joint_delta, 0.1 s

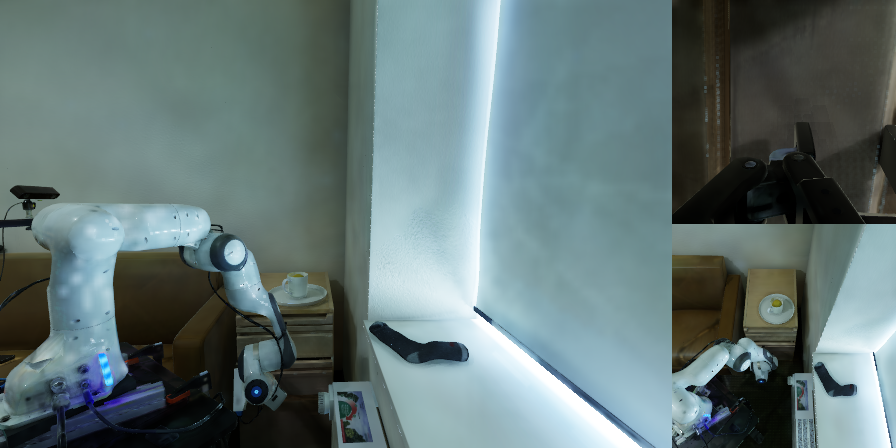R joints 2 93 -6 -81 136 118 -83, 586 113 79, 65 61 -45, 32 31 90, 41. Camera -210 -839 844, 79 60 -13, 61 -79 -1

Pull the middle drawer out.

R482482457418457488484499
